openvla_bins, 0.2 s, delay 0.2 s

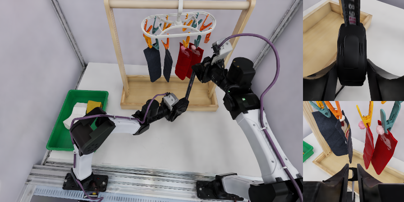R 177 -140 677, -51 -66 55, 86 -41 30, 14. L 135 37 875, 85 -34 40, 51 71 -49, 44. Camera 889, -1 -56 -83

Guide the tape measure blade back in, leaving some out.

128 138 142 129 127 129 0 128 128 128 128 128 128 0
